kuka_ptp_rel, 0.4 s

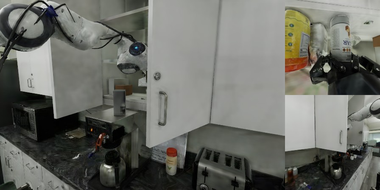R joints -11 28 5 -83 70 163 -82, 867 -95 653, 88 21 -43, -23 97 -1, 70. Camera 111 -585 688, 76 64 -14, 64 -76 1

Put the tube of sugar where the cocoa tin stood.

PTP_REL {A1 -0.03, A2 -0.04, A3 0.09, A4 -0.02, A5 -0.09, A6 0.04, A7 0.11}
GRIP(30.0)
